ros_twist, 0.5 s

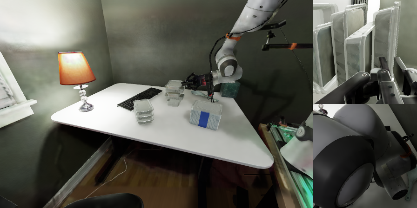R 554 -301 162, 93 22 -28, 28 6 96, 15. Camera 323 506 414, 43 -78 -45, -87 -48 0

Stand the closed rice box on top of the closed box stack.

twist: {linear: {x: 0.009, y: 0.002, z: -0.001}, angular: {x: 0.00, y: 0.00, z: 0.00}}
gripper: {position: 0.015}
